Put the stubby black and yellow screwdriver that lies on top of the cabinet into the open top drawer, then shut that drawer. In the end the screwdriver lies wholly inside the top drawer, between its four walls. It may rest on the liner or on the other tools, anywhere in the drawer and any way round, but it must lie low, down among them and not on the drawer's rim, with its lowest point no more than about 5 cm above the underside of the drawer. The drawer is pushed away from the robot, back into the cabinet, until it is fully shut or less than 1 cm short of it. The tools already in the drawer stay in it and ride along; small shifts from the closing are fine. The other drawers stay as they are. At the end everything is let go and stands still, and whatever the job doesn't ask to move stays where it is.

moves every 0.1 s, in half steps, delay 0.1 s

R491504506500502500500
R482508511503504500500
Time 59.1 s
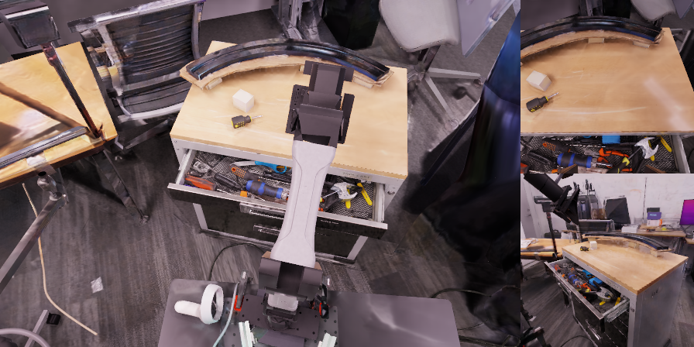C557 R529659383515566573598501478073

R460520525504510501500
R444534536506516499500
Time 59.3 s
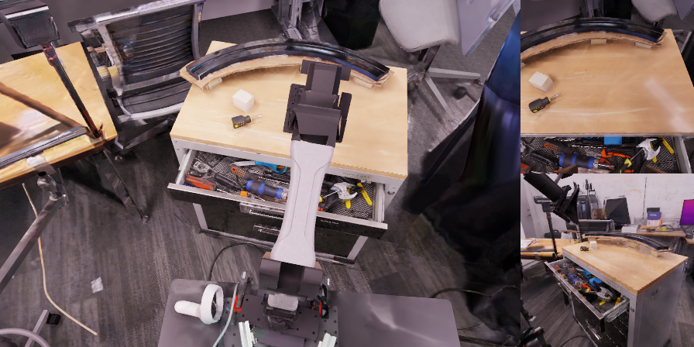C557 R527659384515565574598501479073

R420550553507524498500
R407556566511532498500
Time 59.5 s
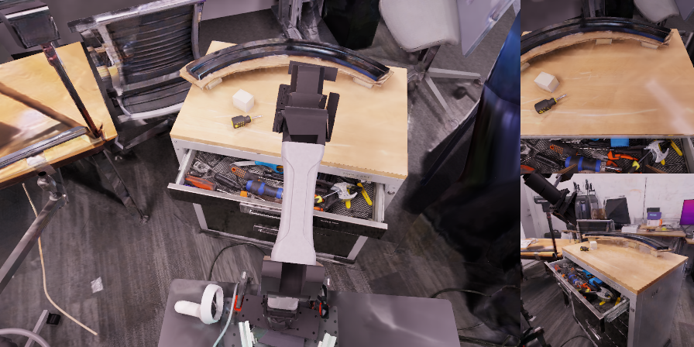C557 R520662387516565574598501478073

R399560577515540496494
R401566589517548497494
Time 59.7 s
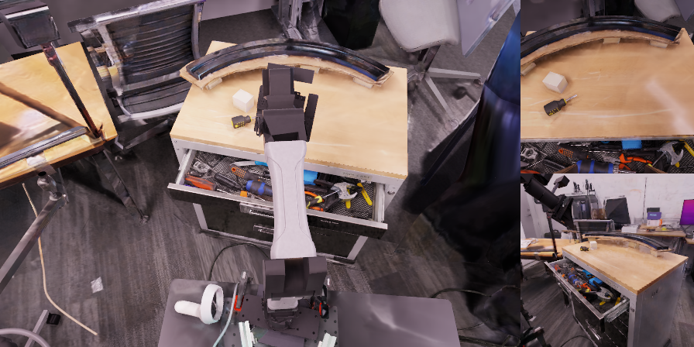C557 R510666390518563575597501476072

R402574594517552497495
R400578593518552496500
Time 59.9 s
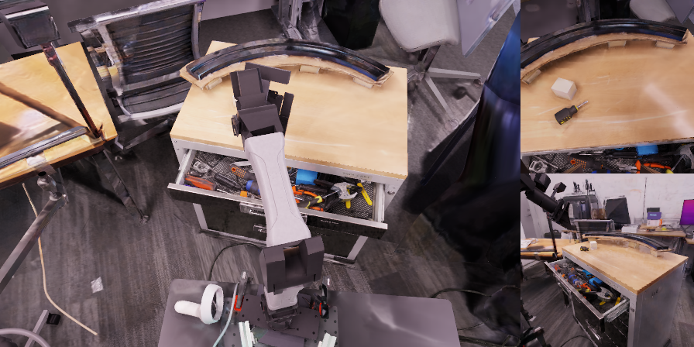C557 R499670397524561576595501469065

R401572589521552495500
R400558590525552496500
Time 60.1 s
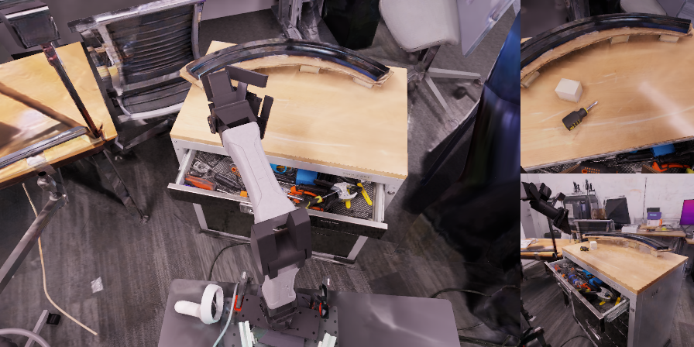C557 R489678404532560574592499461066

R406556592530554497494
R414568588528556496494
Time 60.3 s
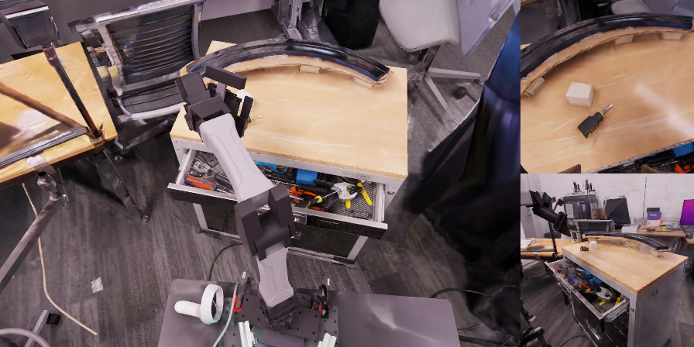C557 R479683412539555574588501452064

R447588573514548491500
R476602560499538487500
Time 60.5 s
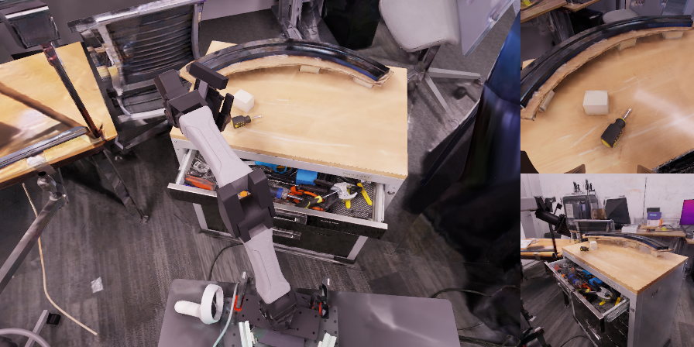C557 R469687421547550573582507443058

R514592532491528486500
R538572515489520485500
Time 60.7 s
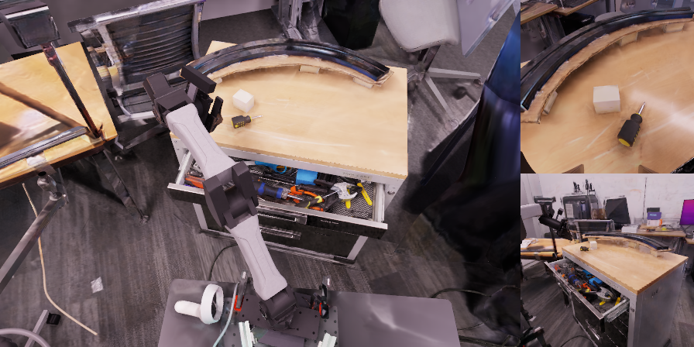C557 R464695427553549570577507437059

R543544499489514487500
R534524498493510490500
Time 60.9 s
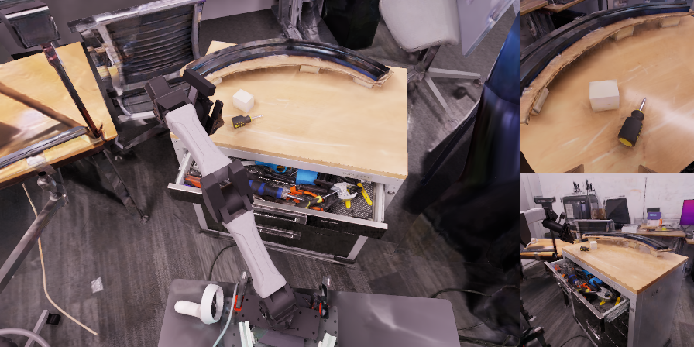C557 R466699428556549567575504434059

R521520495494506491500
R512520494494504491500
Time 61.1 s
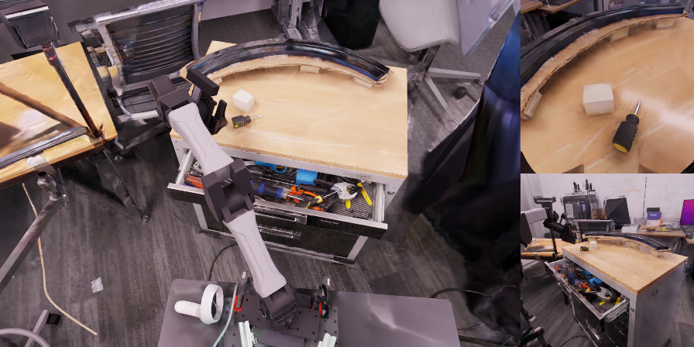C557 R468699428558549565573504432059

R511522495493504492500
R509524494493504492500
